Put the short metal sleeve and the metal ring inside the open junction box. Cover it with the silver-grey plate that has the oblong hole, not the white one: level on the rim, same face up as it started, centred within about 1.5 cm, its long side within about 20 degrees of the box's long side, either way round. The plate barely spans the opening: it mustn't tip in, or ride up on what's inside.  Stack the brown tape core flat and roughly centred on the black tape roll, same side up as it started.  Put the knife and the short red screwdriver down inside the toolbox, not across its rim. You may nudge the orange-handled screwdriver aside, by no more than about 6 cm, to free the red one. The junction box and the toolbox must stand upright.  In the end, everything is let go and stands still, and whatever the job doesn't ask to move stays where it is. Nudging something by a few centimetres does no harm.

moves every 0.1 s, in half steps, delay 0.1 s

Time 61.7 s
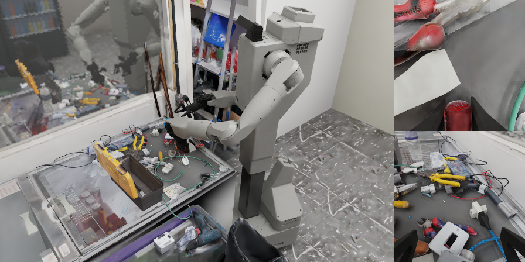C534 R468788715412534467465500594089e619780765 L486824671543590509521500402027e542743599

L506462494509498457500e453458526
L516460492506500468500e464454503
L522454489504500479500
L516434495502500499500
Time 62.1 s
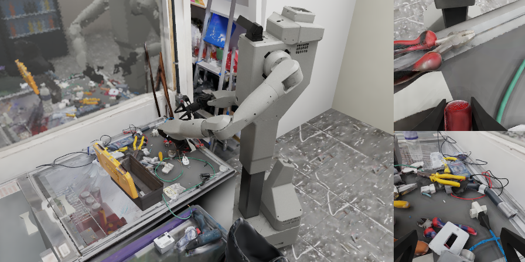C534 R468788715412534467465500594089e619780765 L491818670567573514521499402027e536738603

L516424492497500514500
L492408463492486526500
L467392445490472530500
L452414421488456523500
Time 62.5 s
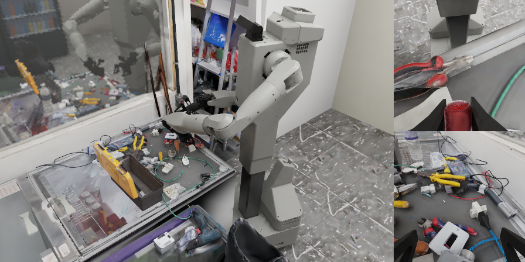C534 R468788715412534467465500594089e619780765 L494804670560579516526499403027e538730592

L449446409490446515500
L457472407492440510500
L467486408491440505500
L466484413493442504500
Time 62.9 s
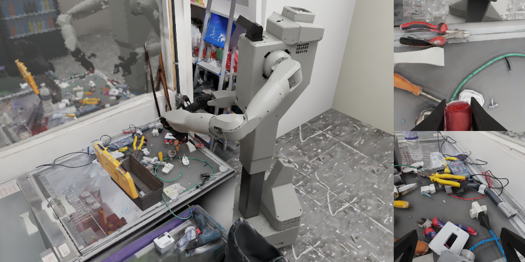C534 R468788715412534467465500594089e619780765 L484794654542586529560498420027e546722577

L461478416494442506500
L460474419495442508500e556496454
L465476419495442508500e557498459
L463480417496440505500
